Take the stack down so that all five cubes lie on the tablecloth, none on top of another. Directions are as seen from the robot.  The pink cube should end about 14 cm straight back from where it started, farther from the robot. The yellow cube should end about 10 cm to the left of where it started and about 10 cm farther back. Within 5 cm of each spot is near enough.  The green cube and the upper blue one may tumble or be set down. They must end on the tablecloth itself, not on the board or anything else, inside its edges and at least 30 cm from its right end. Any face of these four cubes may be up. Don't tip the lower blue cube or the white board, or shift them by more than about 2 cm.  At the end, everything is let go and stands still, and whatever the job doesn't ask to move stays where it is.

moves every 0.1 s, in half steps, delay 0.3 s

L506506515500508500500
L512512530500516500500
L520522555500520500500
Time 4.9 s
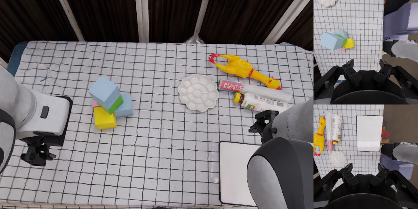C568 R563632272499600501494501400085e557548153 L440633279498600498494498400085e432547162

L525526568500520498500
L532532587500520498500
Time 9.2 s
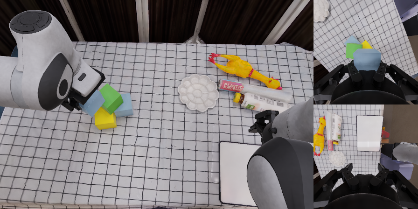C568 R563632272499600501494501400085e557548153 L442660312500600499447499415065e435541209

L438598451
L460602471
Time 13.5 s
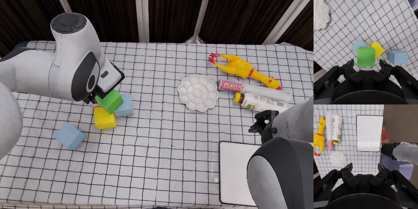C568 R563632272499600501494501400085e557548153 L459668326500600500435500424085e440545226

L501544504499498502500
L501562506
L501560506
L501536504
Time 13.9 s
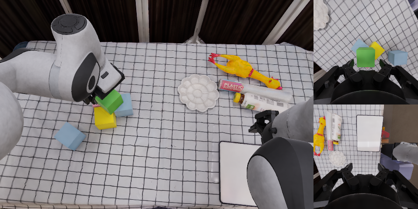C568 R563632272499600501494501400085e557548153 L459671326500600500435500424085e440546227

L500524502
L501510504502500500460
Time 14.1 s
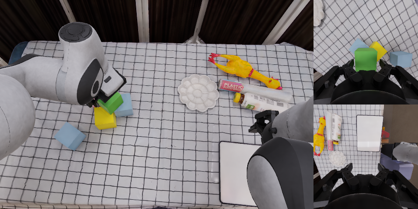C568 R563632272499600501494501400085e557548153 L459679327499600499435499424085e441548232

L501506504500500500460
L500502502500500500460
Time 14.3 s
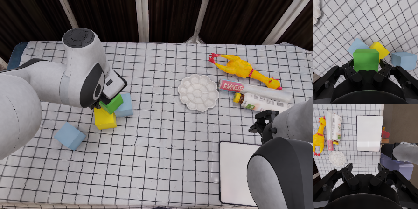C568 R563632272499600501494501400085e557548153 L459681327499600499435499424085e441549233

L500500502500500500460
L500502502500500500460
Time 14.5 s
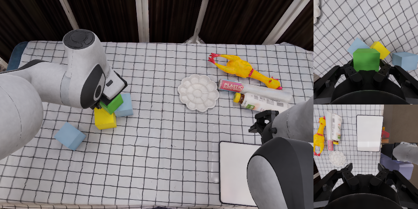C568 R563632272499600501494501400085e557548153 L459682327500600499435499424071e441549234

L500502502500500500460
L501488496500500500460
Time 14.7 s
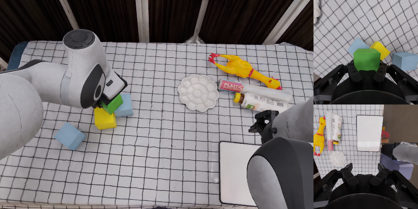C568 R563632272499600501494501400085e557548153 L459681327500600499435499424066e441549234

L501472489
L502456460
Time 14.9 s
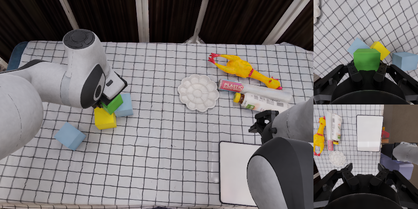C568 R563632272499600501494501400085e557548153 L459681327500600499435499424065e441549234

L502452435
L503468404
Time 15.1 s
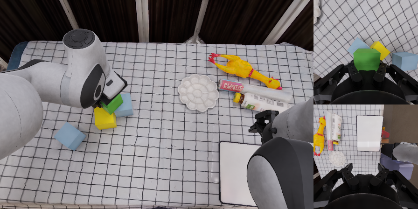C568 R563632272499600501494501400085e557548153 L459680327500600499435499424065e441548233

L502480390
L501506380
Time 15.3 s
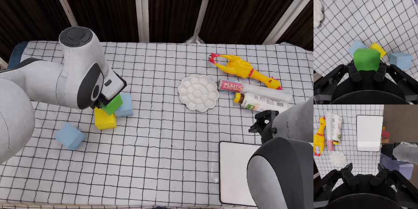C568 R563632272499600501494501400085e557548153 L459674320499600499435499424065e440545225

L502524382
L502554399
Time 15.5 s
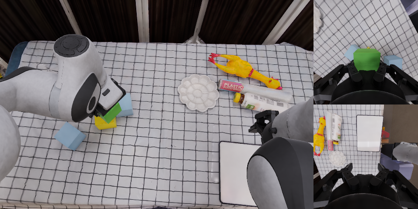C568 R563632272499600501494501400085e557548153 L459673312499600499435499424065e439543218

L502570417
L504576450
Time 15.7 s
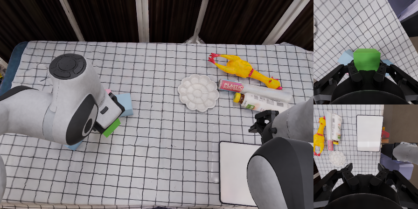C568 R563632272499600501494501400085e557548153 L459673300499600499435498424065e438541209

L503574470
L504562491
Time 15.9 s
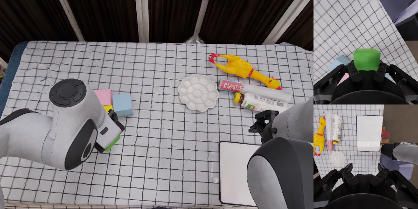C568 R563632272499600501494501400085e557548153 L459682287499600499435499424065e438540206

L501554496
L502534500
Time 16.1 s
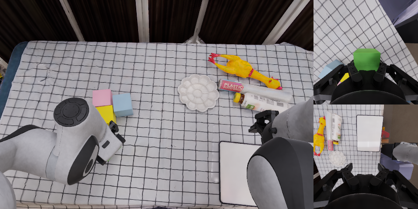C568 R563632272499600501494501400085e557548153 L459689284499600499435499424065e439541211

L500524500
L500510502502500500520
